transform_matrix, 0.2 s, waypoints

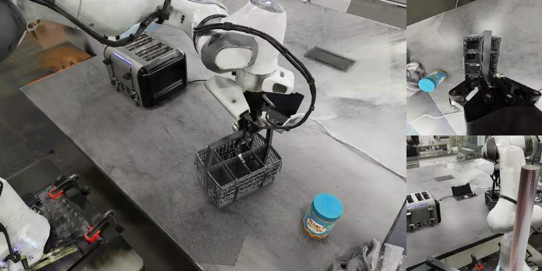R 552 -342 213, -3 2 -100, 34 94 1, 18. Camera 67 -619 765, 52 46 -72, 66 -75 0
matrix: -0.940 0.340 -0.030 0.552 0.339 0.941 0.020 -0.342 0.035 0.009 -0.999 0.213; gripper: 0.018

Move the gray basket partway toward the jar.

matrix: -0.938 0.348 -0.014 0.557 0.348 0.938 -0.005 -0.350 0.011 -0.010 -1.000 0.213; gripper: 0.045
